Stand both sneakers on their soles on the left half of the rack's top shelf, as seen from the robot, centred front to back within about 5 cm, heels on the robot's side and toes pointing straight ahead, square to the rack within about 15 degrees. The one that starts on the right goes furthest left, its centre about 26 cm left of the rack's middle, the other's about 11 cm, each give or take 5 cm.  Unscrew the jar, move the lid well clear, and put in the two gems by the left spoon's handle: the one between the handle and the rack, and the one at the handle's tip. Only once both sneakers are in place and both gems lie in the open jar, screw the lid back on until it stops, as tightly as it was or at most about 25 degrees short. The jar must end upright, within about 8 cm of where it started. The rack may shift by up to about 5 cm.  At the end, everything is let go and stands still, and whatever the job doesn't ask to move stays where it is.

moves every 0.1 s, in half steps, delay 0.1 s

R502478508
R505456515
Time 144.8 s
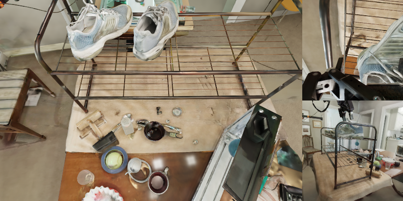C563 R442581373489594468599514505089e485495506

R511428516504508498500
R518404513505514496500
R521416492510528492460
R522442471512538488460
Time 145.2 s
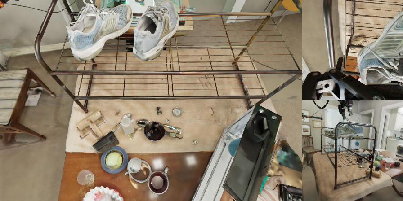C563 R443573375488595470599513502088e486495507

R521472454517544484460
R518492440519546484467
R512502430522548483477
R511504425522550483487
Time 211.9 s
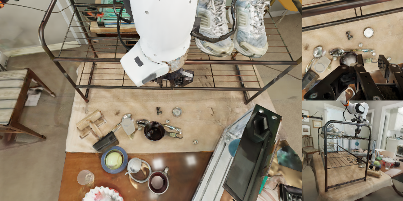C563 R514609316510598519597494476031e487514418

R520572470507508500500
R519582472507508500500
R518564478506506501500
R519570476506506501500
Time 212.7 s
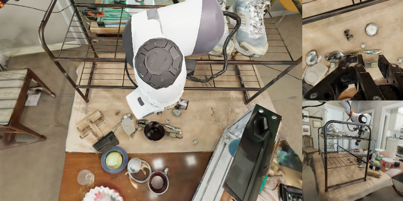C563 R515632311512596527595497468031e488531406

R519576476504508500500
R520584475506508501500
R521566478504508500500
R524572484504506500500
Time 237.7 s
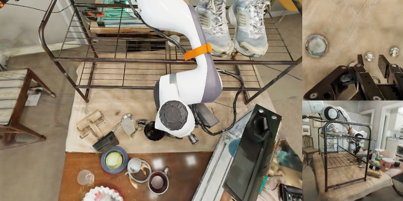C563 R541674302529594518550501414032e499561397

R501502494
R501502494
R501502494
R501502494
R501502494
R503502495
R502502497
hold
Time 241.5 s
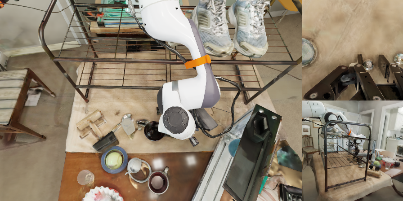C563 R544684301530594517550499414031e501570396

R498506503502500501471
R497504501500502500482
R497504501500502500484
R497504501500502500484
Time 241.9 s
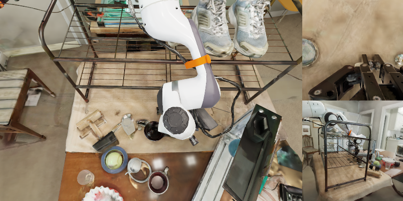C563 R544684302530594517550500414017e501570396

R497504501500502500484
R497504501
R497504501
R497504501
R497504501
R497480501
R497456501
R496414502
R495372501
R463346508
R429336517
R428374526
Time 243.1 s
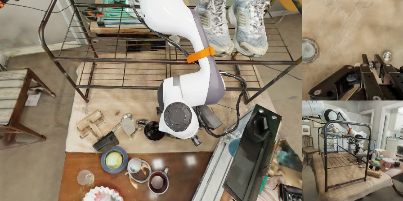C563 R544673299530594515550498413017e500563397

R416402533
R413426538
R409436538504496500490
R426442537504494500490
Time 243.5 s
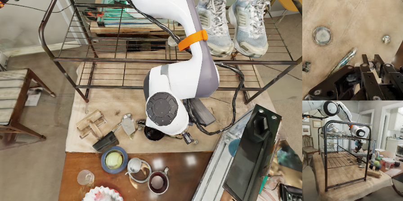C563 R533662298530594515548499412017e495552398

R423438535503494499490
R421436534502494501490
R411434535502492501490
R426440532502494501490
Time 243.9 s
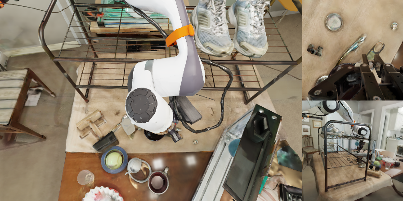C563 R522658299529594516549500413017e491548399

R423444535500492500490
R417450536499488502490
R406452539499486502490
R422456536501488503490
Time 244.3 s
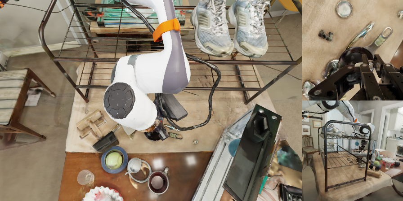C563 R510654300528595516550499414017e487544400

R419458537500486504490
R413464538499484506490
R403466539498480508490
R419468537498484508490
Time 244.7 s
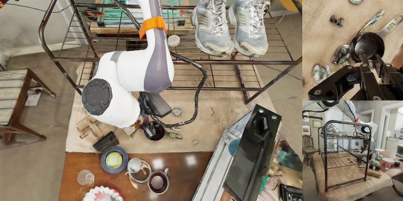C563 R499653301527595516554499416017e483541401

R420470538498484508490
R426472537498484508490
R430474534498484508490
R435474530498484508490
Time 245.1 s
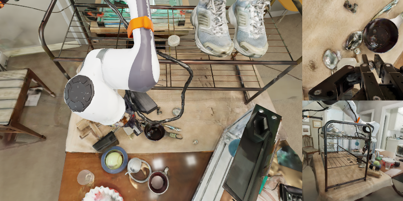C563 R488653303524596516558499419017e480540402

R446474528499486506490
R460480527497488505490
R473486526498490503490
R478490524498492503490
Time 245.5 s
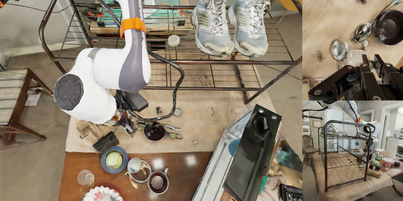C563 R482654304522596517561500421017e478540402

R480494521497494505490
R481494516497494505490
R481496516497494505490
R482496515498492503490
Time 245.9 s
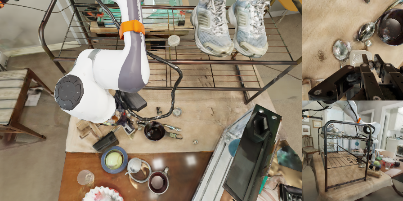C563 R481656305522596517562500421017e478540402

R483494513498494503490
R484490511498494503490
R485488509497494505490
R486486508497494505490
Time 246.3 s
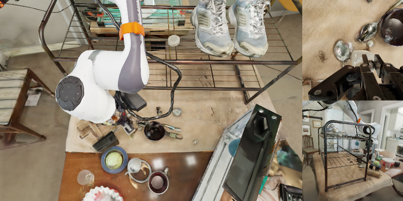C563 R480657306522596517562500422017e478540402

R486484508497494505490
R486484508498494503490
R489484510
R492484509
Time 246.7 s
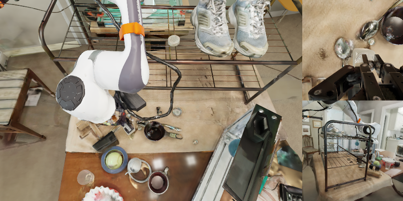C563 R479657306520597517563501423017e478540402

R496484510
R500488507
R501492505
R503498502
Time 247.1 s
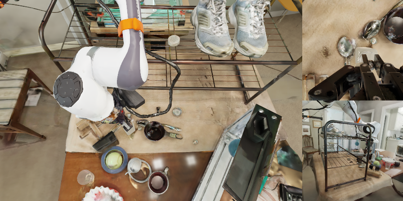C563 R478655307519597517564501423017e478538403

R503502499
R504504498
R502504497
R502504497
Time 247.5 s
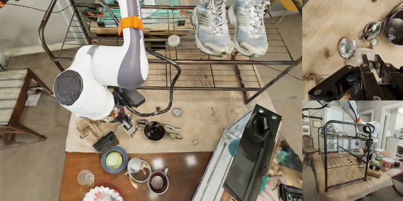C563 R478655307519597517564501423017e478537403

R499502497
R499502497
R499502497
R499502497
R499502497
R499502497499500502516
R499502497500500500516
R501502498500500500516
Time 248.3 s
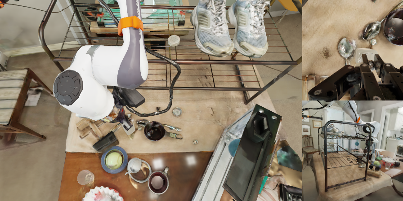C563 R478655307519597517564500423021e477537403

R501502498500500500507
hold
hold
hold
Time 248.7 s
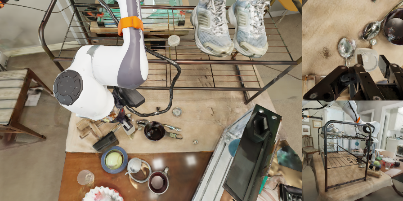C563 R478655307519597517564500423032e478537403

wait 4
R501478498
R502454497
R515418502496490500526
R531386510495480501526
R548362525492468502524
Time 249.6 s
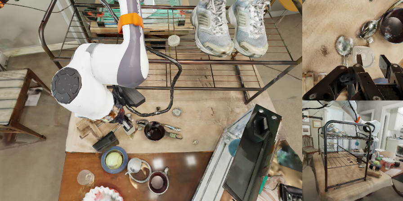C563 R479651305519597515566498425039e478535404

R562352540492460502514
R571356557492458502500
R572364570493458503500
R574372583493460503500
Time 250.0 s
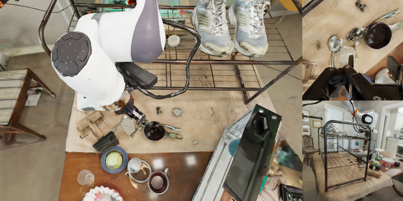C563 R488632304516598511578494438059e481524410

R574380590493462503500
R575384593493464503500
R574386594493464503500
R572390600493464503500
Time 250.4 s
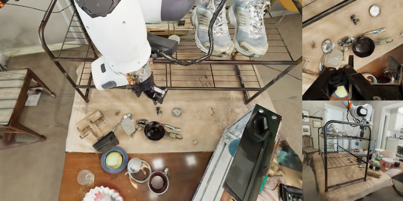C563 R501614311514599508588491454059e486512420

R569394606493464503500
R557418614493466503500
R541440621495470504500
R529460621495474504500
